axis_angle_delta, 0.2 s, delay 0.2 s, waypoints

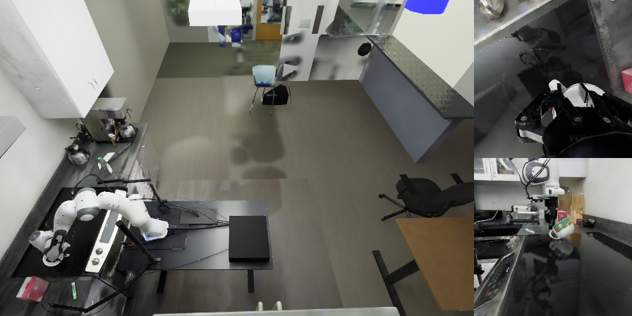R 580 231 73, 2 5 -100, 45 89 5, 41. Camera -718 854 1877, -1 -66 -75, -100 1 0

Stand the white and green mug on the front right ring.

position: 0.0 0.0 3.0; rotation: -0.60 0.10 0.79 0.5; gripper: 4.0
